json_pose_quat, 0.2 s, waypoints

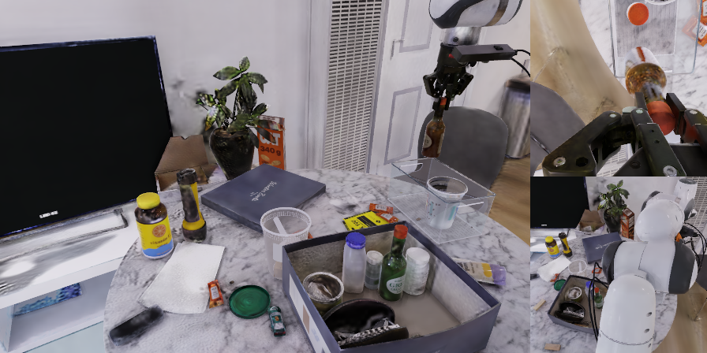R 626 -434 307, 7 -5 -100, 56 83 0, 25. Camera 261 595 596, 65 -61 -45, -70 -72 -3
{"arm": {"position": [0.626, -0.434, 0.307], "rotation": [0.040, 0.295, 0.955, -0.012], "gripper": 0.025}}

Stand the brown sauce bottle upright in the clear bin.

{"arm": {"position": [0.628, -0.440, 0.265], "rotation": [0.041, 0.298, 0.954, -0.016], "gripper": 0.013}}
